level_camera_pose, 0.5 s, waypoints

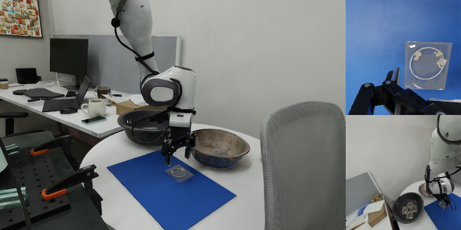R 40 397 686, 0 100 0, 77 0 64, 88. Camera 447, 2 30 95, 100 -5 0
R510599421500600500577500564088

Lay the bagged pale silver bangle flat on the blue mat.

R510609421500600500577500564077
